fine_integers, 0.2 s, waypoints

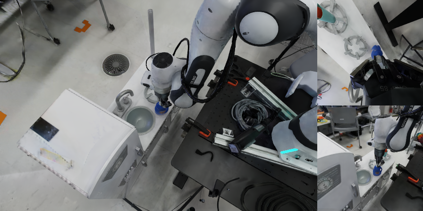R 522 72 122, -1 0 -100, -86 51 1, 24. Camera 296 435 1062, 22 -33 -92, -83 -56 0
52164,7183,12245,15550,-27183,-103,2400

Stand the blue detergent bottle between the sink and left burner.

52499,7068,11908,15509,-27283,-57,24
